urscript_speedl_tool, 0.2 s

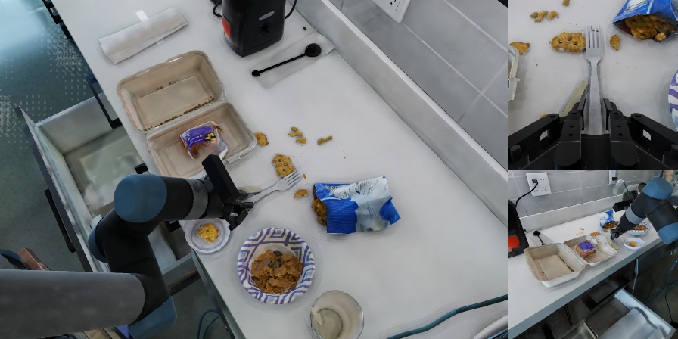R -24 791 331, 57 77 30, 46 1 -89, 21. Camera 815, 0 89 46, 100 0 0

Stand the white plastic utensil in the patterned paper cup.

speedl(in_tool([0.000, 0.002, -0.001, 0.00, 0.00, 0.00]), a=5)
rq_move(192)
